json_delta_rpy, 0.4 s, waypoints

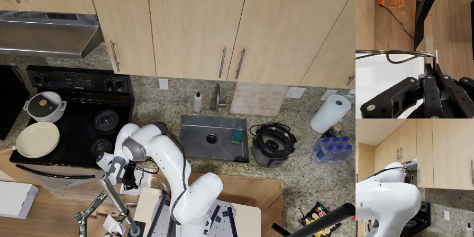R 173 384 69, -11 -53 -84, -99 -4 15, 5. Camera -340 19 1637, 57 10 -82, 18 -98 0

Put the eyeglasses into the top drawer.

{"arm": {"position": {"x": 12.7, "y": 1.4, "z": -85.2}, "rotation": {"roll": 2.3, "pitch": -0.7, "yaw": -1.5}, "grip": 0.00}}
